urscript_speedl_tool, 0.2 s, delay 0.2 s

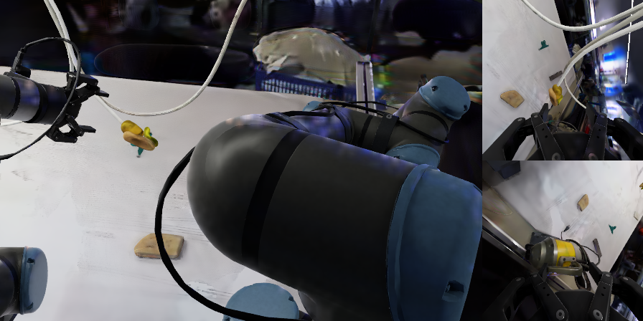R 233 603 713, -32 87 37, -56 -49 67, 85. L -310 484 800, 44 55 71, 40 -83 39, 79. Camera 941, 0 61 79, 100 0 0

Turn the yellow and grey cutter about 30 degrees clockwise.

speedl(in_tool([0.005, -0.022, -0.007, -0.01, -0.01, 0.01]), a=5) # right
rq_move(8) # right
speedl(in_tool([0.000, 0.000, 0.000, 0.00, 0.00, 0.00]), a=5) # left
rq_move(23) # left
